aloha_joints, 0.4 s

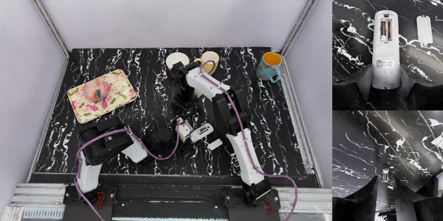R joints 31 136 114 -69 -5 78, 359 -33 31, -6 7 -100, -73 -69 0, 25. L joints -59 115 36 58 0 -1, 240 -80 19, 49 -80 -35, -85 -53 1, 46. Camera -160 -26 952, 50 5 -87, 3 -100 -4
[-1.023, 2.006, 0.630, 1.015, -0.004, -0.010, 0.54, 0.540, 2.380, 1.993, -1.211, -0.084, 1.355, 0.30]

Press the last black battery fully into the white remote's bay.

[-1.026, 1.995, 0.634, 0.978, -0.003, -0.003, 0.34, 0.541, 2.378, 1.928, -1.143, -0.080, 1.372, 0.30]
